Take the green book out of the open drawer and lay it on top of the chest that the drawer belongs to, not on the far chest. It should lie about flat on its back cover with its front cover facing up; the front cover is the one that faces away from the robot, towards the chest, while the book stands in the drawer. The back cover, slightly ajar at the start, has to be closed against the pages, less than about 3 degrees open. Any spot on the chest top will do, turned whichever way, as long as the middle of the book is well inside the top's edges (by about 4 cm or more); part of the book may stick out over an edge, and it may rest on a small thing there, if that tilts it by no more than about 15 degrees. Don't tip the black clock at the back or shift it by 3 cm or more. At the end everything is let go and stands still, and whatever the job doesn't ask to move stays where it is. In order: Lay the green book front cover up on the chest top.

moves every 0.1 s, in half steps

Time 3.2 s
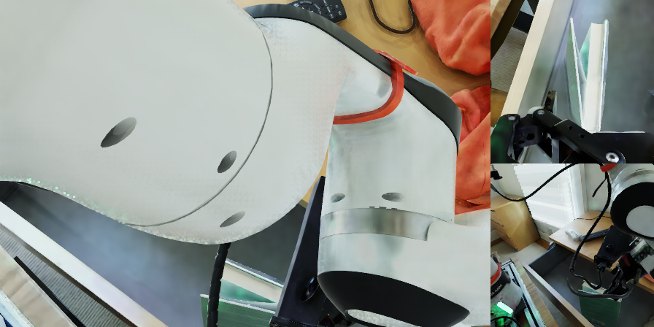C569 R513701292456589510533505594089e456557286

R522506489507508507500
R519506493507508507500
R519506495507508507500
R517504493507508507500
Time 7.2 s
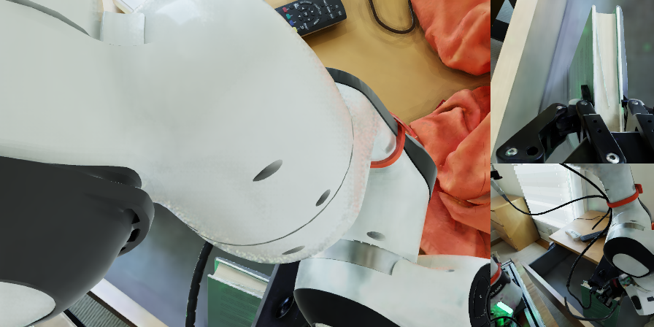C569 R505722294451586517538504592027e469568289

R488500502499498496473
R488500502499498496473
R488500502499498496474
R488500502
R488500502
R488500502
R488500502
R488500502
R488500502
R488476502
R488452502
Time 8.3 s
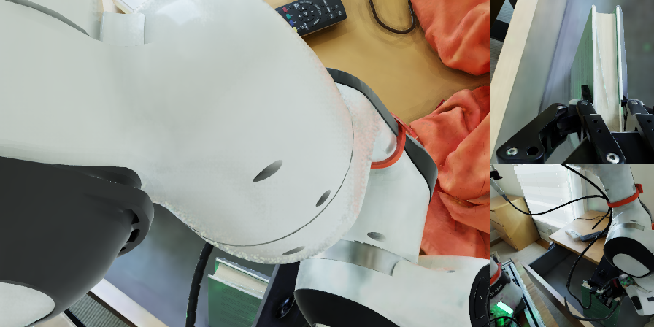C569 R505722294451586517538504592027e469568289

R487410504501498494490
R487368504503498494490
R484330501505500495490
R481354495
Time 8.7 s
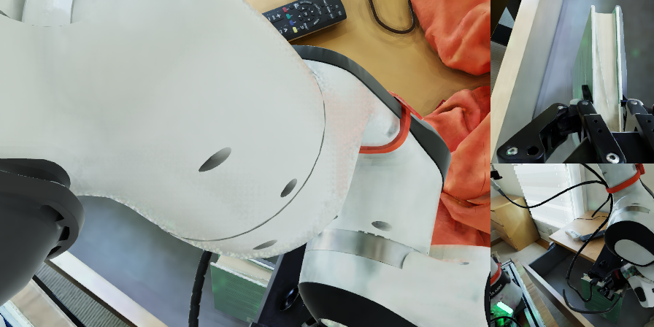C569 R507710296453586520538500592026e462562287

R478348488501500494490
R474348486
R472338486499500496490
R476326486499500496490
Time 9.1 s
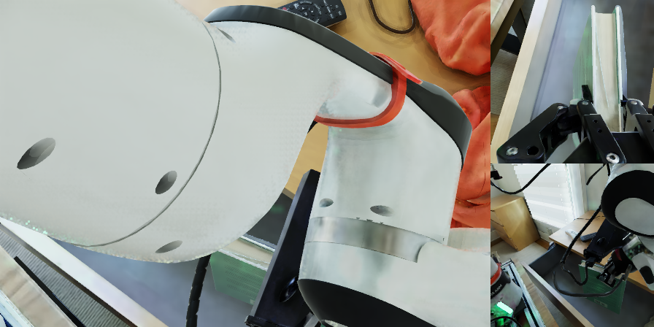C569 R507694297454586523538496592026e450554284

R478320486501502494490
R478318484501502494490
R480318483501502494490
R487340492508504489490
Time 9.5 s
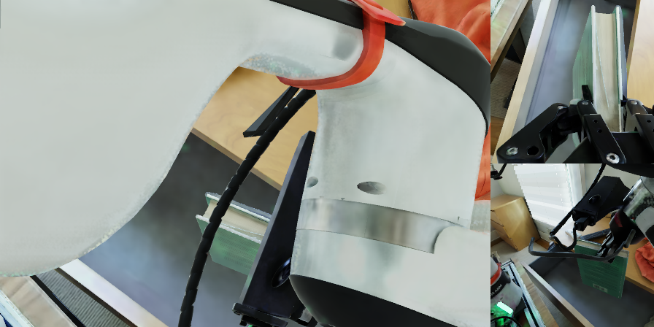C569 R505667298456585529538488592026e432548278

R494360501517504484490
R501410522525506482490
R503448545538506480490
R506484566544506478490
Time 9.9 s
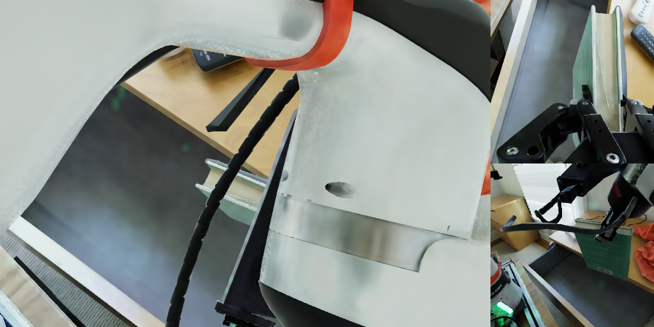C569 R507655303464584541538472588026e423546275

R507508574546506477490
R508522578544506475490
R509524582545506473490
R510530577546506475490
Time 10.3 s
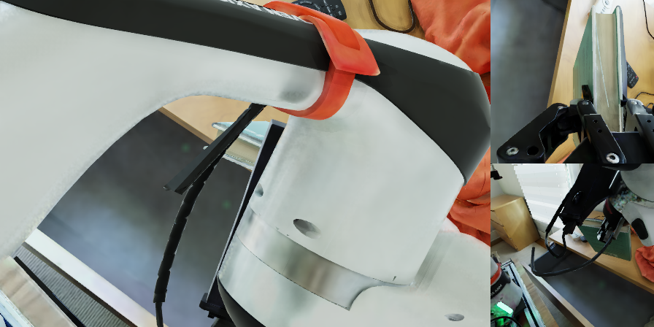C569 R509659315475574562535447578026e423546275

R511536571546506475490
R512544552546506477490
R512552538544506477490
R511558522544506477490
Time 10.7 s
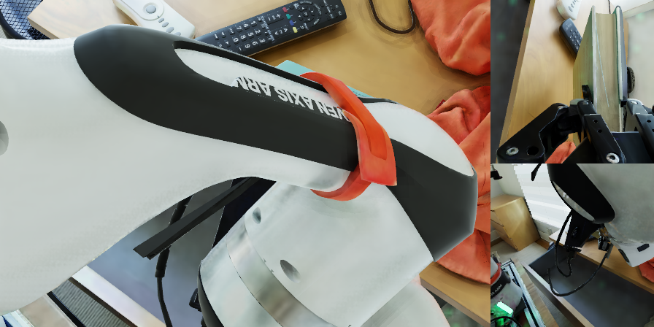C569 R510665323484561577529428563026e428547276

R508562511546506477490
R505564507548504477490
R503566505550504477490
R504574501548504479490
